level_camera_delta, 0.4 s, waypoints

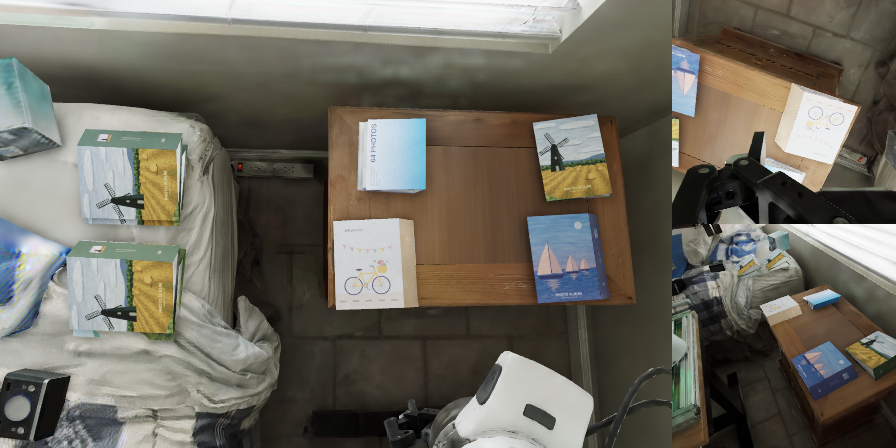R 173 506 -109, 19 98 9, -93 21 -30, 87. Camera 876, 8 98 16, 100 -8 0

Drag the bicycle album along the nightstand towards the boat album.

R496553510489453479459
